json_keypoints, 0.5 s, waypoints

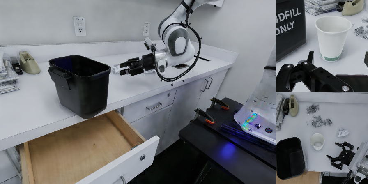R 516 392 91, 54 78 -31, 82 -57 0, 88. Camera 17 759 334, 61 -62 -50, -66 -74 11
{"arm": {"points": [450.4, 298.5, 127.6, 471.3, 423.1, 91.1, 559.9, 361.3, 90.5]}}

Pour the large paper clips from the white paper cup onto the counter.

{"arm": {"points": [451.1, 299.5, 128.0, 471.3, 424.3, 91.7, 560.2, 363.0, 91.0]}}
